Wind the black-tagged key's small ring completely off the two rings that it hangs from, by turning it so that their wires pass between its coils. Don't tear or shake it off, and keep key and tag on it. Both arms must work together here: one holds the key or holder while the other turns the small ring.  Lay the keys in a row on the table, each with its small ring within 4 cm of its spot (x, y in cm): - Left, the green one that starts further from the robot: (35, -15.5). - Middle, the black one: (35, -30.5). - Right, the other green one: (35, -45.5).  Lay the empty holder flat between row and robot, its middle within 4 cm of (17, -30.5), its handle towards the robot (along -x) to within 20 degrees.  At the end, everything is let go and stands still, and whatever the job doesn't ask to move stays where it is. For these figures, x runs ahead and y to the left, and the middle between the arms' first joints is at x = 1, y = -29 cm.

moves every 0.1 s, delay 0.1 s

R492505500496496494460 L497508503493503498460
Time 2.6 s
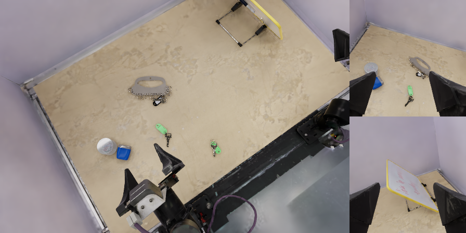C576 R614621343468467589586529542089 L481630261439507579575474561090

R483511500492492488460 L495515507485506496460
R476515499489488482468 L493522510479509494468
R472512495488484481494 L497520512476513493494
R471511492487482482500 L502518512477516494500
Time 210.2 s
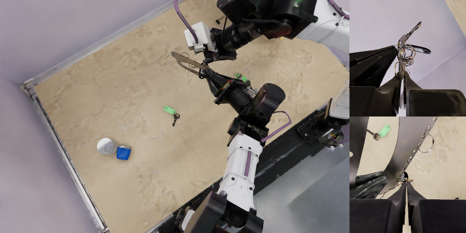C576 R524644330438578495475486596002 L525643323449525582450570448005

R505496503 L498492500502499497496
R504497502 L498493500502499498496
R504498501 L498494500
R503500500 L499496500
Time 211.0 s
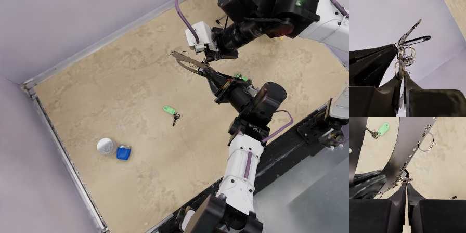C576 R525643331438579496474485595002 L525642323450525583452571449005

R503500500
R502499499
R502499499
hold
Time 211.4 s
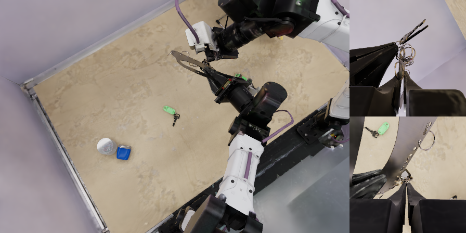C576 R525644331439579496475485596002 L525642323450525583452571449005

hold
hold
hold
hold
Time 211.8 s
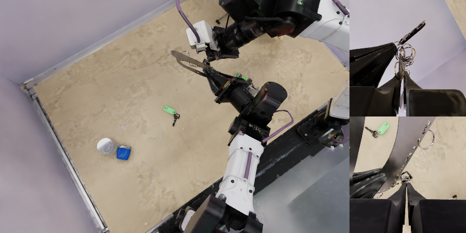C576 R525643331439579496475485596002 L525642323450525583452571449005

R500502499
R500502499
R500502499
R500502499
R500502499
R500502499
hold
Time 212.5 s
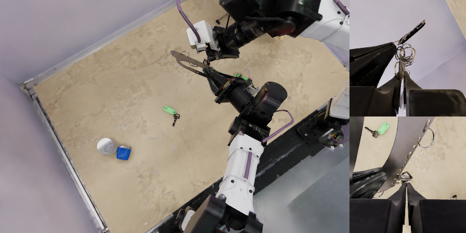C576 R526643331439579496475485596002 L525641323449525583452572449005

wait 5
L500498500
L501495499500499501496
L501495499
L501493499500498502496
L502492499500498503496
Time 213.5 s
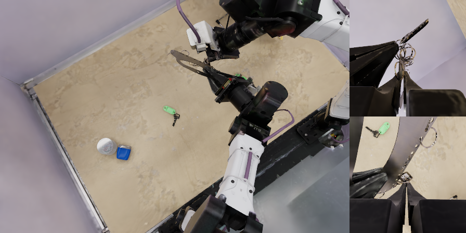C576 R526643331439579496475485596002 L525641323449524583453572450005

L502492499499498503496
R499502501 L502495499499498503496
R500503501 L501497499499498503496
R500504501 L501498499499498502496
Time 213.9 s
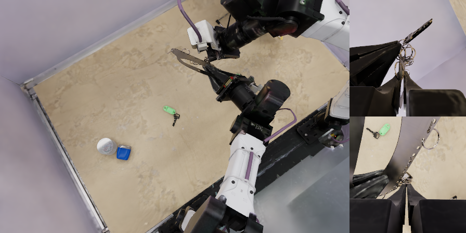C576 R526642330438578495474485596002 L525639323449524582453572450005

R500504501 L500498499499498502496
R500504501 L501498499
R500504501 L501498499
R500504501
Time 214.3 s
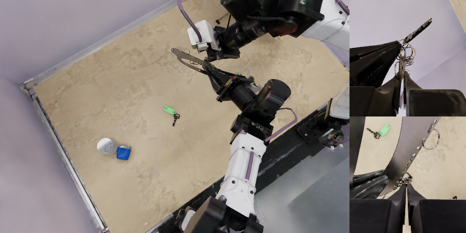C576 R525642330438578495474485596002 L525639323448524582452571449005

R500504501
R500504501
R500503501
R500503501
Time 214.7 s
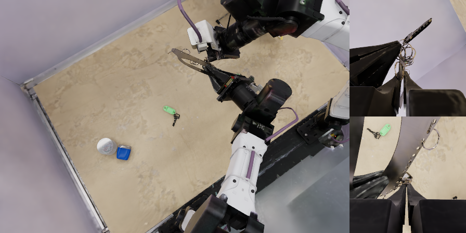C576 R525642330438578495474486595002 L525639323447524581452571448005

R500503501
R500503501
R500503501 L501499497503495500496
R500503501 L503499495505491500496
R500503501 L504499492507487500496
R500503502 L503499492507489499496
R499502502 L501498493506492499496
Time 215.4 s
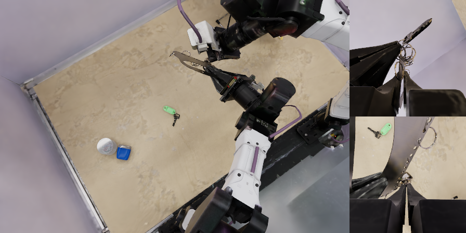C576 R526643330438579495474486595002 L526639322440521578454571446005

R497501503 L500497494504496499496
R497501503 L499496495503497499496
R497501504 L499496496503498498496
R497501504 L499496496503498498496
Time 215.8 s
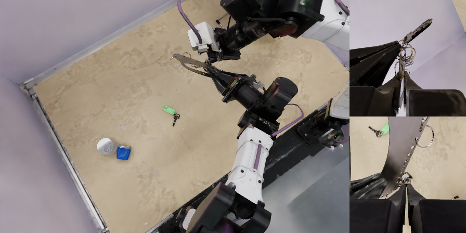C576 R526643329439579494473486595002 L527639322438519576456572446005

R497501504 L499496496503498499496
R497501504 L500496497
R498501504 L500496497
R498501505 L500497498
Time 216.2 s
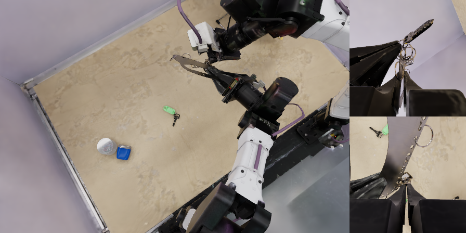C576 R526643329439579493473487595002 L526639322437519576457573447005

R498501505 L500497498
R498501505 L500497499
R498501506 L500497499
R498501506 L500497499
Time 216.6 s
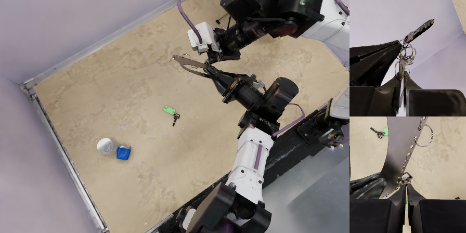C576 R526643329438578493473487595002 L526639321437518575457573446005

R498501506 L500498499
R498501506 L500498500
R498501506 L500498500
R498501506
R498501506
R499502506
R499502506
R499502507
R498502507501509498498 L499500499504499497496
R498502507499517497498 L499502498507499494496
R498503508497524495498 L498504497510498491496
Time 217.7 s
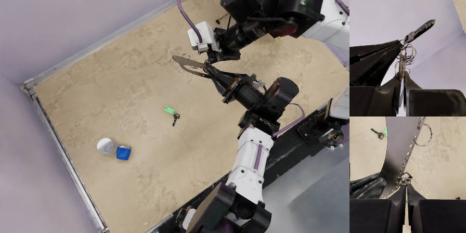C576 R526642329438578493473488596002 L526639321436518575458573447005

R499506509496529493498 L498508498510499489496
R500508510497523494498 L499510499507500491496
R501508511499517495498 L500508501504501493496
R501508511501511497498 L501507501503502495496
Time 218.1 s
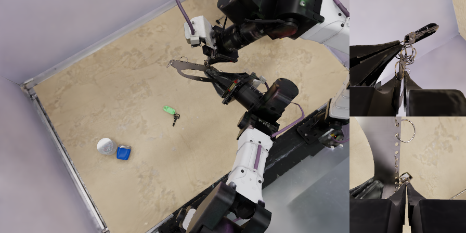C576 R525641328440580500491493599002 L525638320434515574464580452005

R500507511502508497498 L501506502502502496496
R500507511503507497498 L501506502501502496496
R500507511503506497498 L501506502501502497496
R500507510503506497498 L501506502500502497496
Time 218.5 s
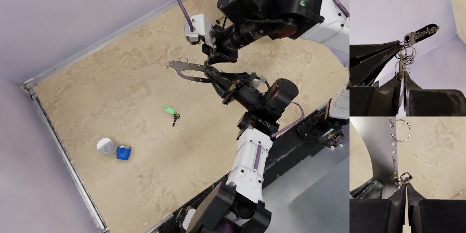C576 R525641328440580502496495600002 L525638320434515574466582454005

R500507510503505497498 L501505502
R501507511503505497498 L501505502
R500506510503505497498 L502504502498502500496
R500506510503505498498 L501503502498502501496
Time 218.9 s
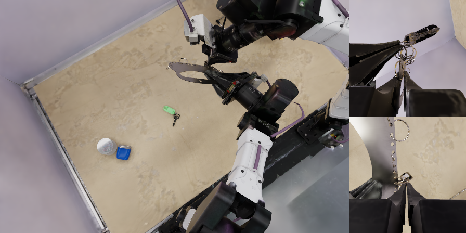C576 R525641328441581502497495600002 L525639320435515574469584456005

R500506510503504498498 L501503502497502501496
R499506510503504498498 L501503501498502501496
R499505509503504498498 L501502501498502501496
R499505509503504499498 L500502501
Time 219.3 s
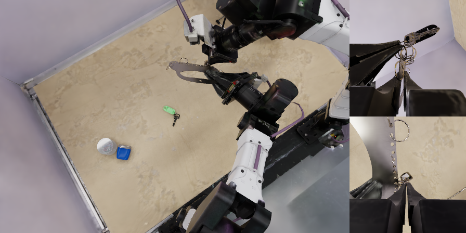C576 R526642328442581503497495600002 L525639320436515575469584456005

R499503509503504499498
R498502509503503500498
R498502509503503500498
R498502508503503500498
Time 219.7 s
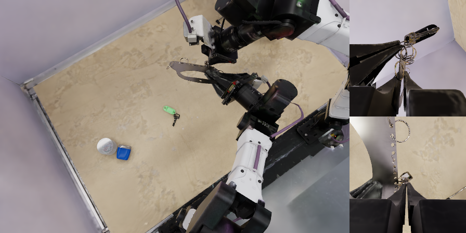C576 R526643329443582503498495600002 L526640320436516575468584455005

R498502508503503500498
R498501508503503500498
R497501508503502500498
R497501508503502500498
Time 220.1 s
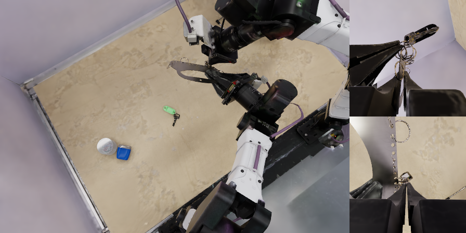C576 R526643329443582503499495600002 L526640320437516576467583455005

R497501508503502501498 L499498499
R497499508503502501498 L499498499
R497499508503502501498 L499497499
R497499508503502501498 L499497499
R497499508503503501498 L499499497501498499496
R497499508503504501498 L499500496502498498496
R497499508503505501498 L499502494502498497496
R497499508503506501498 L499503493502497496496
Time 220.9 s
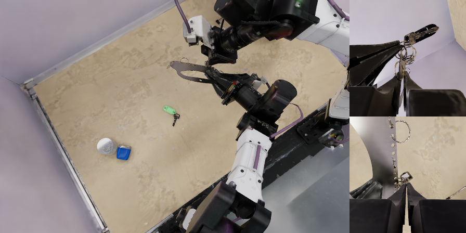C576 R526643329443582503499495600002 L526641320437516576467583455005

R497499508503505501498 L499503493502498496496
R498499508504504501498 L499502494501498498496
R498498509504504501498 L500501495
R498498510504504501498 L500501495
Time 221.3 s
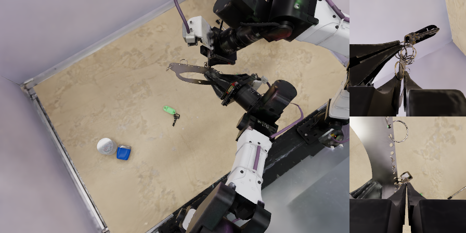C576 R526643328444583504501496600002 L525641320437517576470584456005

R498498509504503501498 L500501495
R498498510504503501498 L500501496
R499498510504503501498 L500501496
R499498511504503501498 L500501497
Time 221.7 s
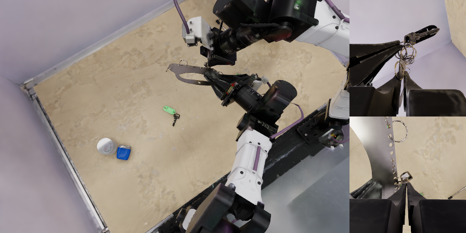C576 R526643328444583504501496600002 L525641319437517575471585456005

R499498511504503501498 L500501497
R498498511504503502498 L500500498
R498498511504503502498 L500500498
R498497512504503502498
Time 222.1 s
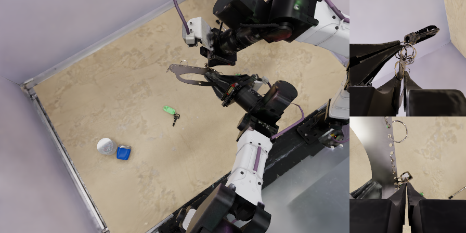C576 R526644328444583504501496600002 L525641319437518575471585456005

R498497512504503502498
R498497512504503502498
R498497512504503502498
R498497512504503502498
R498497512504503502498
R498497512505503502498
R498497512505503502498
R498497512505503502498 L497501499500499494496
R498497512505503502498 L494503499501500487496
R498496513505503502498 L493504499501501482496
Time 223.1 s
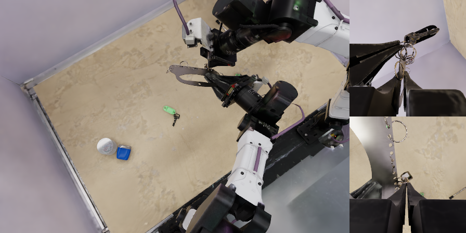C576 R526644327445583504501496600002 L525642319437518575472585456005

R498496515505503502498 L492506501502502478496
R498496517505503502498 L492507503501502476496
R499496517505503502498 L492509503501502475496
R499496517505503502498 L493508503499501482496
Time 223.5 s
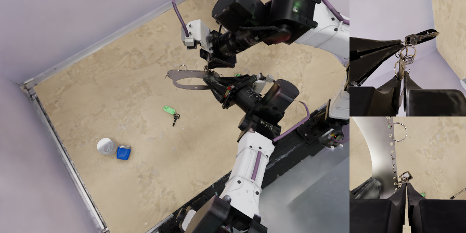C576 R526644326445583503501497600002 L525642317441526577487590459005

R499495517505503503498 L494508503499501488496
R499494517505503503498 L495507503497501494496
R499494518505503503498 L495506504496501497496
R499494518505503503498 L495506504496501498496
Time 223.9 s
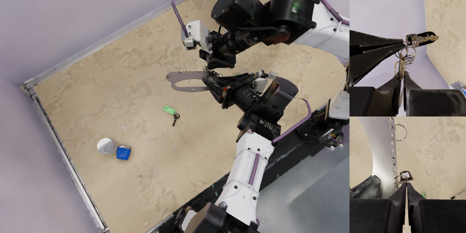C576 R526644326445583503501497600002 L524643317445532578500593462005

R499494518505503503498 L495506504496501499496
R499494518505503503498 L495506504495501499496
R499494518505503503498 L495506504495501499496
R499494518505503503498 L495505504495501499496
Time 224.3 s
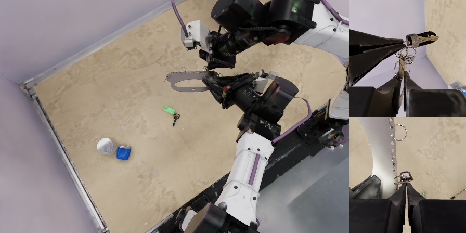C576 R525644326445583503501497600002 L524643317446532578501593462005

R499494518505503503498 L496506504496501499496
R500494517505503503498 L498505503497502499496
R500494516505503502498 L499506502
R501494515505503502498 L500505501
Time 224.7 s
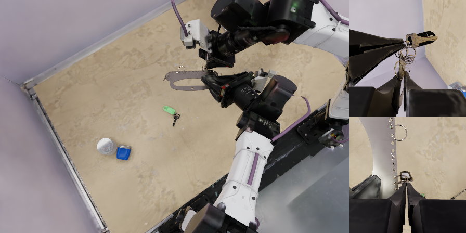C576 R525645327444583503501497600002 L523643318447534577502592461005

R501493513505502502498 L499504500
R501493512505502502498 L499504499
R501493512505502502498 L499503499
R501492512505502502498 L499503499
